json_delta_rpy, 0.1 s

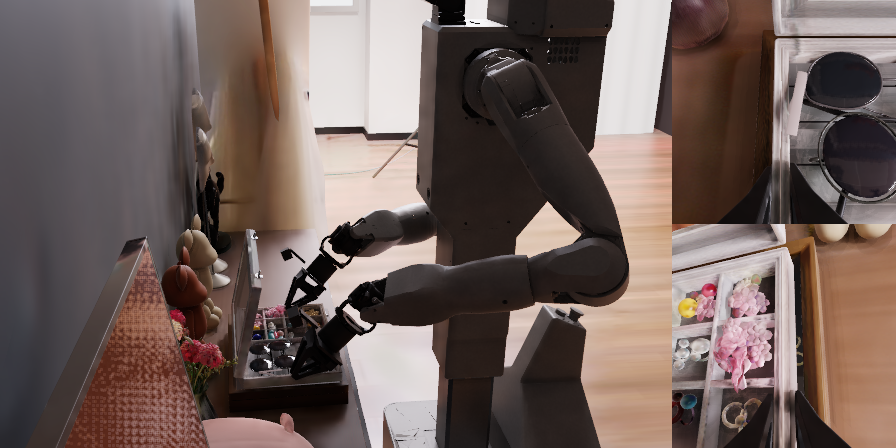R 474 91 68, 69 23 -69, 3 -96 -29, 14. L 476 407 71, 71 3 -70, 4 -100 -1, 11. Camera 541 1799 900, -10 -93 -34, -99 10 0

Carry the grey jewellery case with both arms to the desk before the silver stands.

{"right": {"position": {"x": 1.9, "y": -0.2, "z": 4.7}, "rotation": {"roll": -0.1, "pitch": -0.1, "yaw": 0.5}, "grip": 0.00}, "left": {"position": {"x": 0.4, "y": -0.2, "z": 4.2}, "grip": 0.00}}
